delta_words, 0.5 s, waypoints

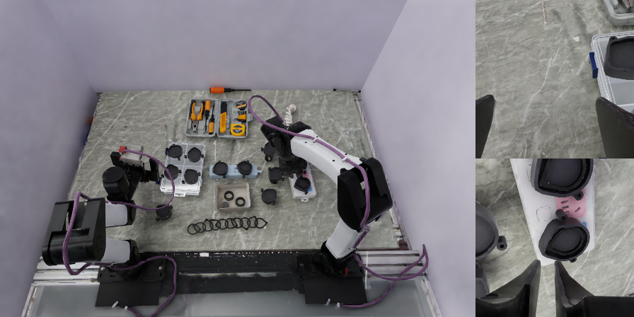R 202 858 470, 32 91 27, 95 -32 -6, 13. L -312 863 523, 13 18 98, 99 7 -14, 88. Camera 953, 1 85 52, 100 -1 0

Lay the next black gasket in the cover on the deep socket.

R left 67 down 9 near 64 tipnear 4 ccw 39 tipleft 10 close 1 L right 0 tipaway 0
